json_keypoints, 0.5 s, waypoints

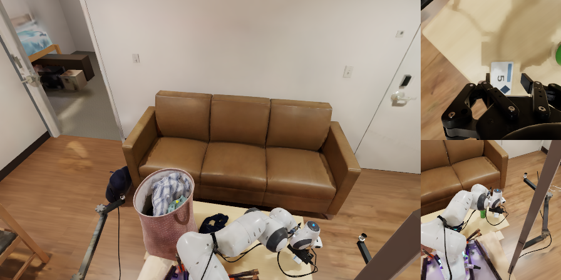R 447 -503 36, -1 1 -100, 58 81 0, 63. Camera -377 -121 1548, 76 18 -62, 23 -97 0
{"arm": {"points": [447.7, -503.5, 156.1, 423.0, -536.6, 36.0, 471.1, -469.1, 36.1]}}

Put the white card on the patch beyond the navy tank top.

{"arm": {"points": [448.9, -508.9, 123.7, 424.4, -541.8, 3.6, 472.3, -474.4, 3.8]}}
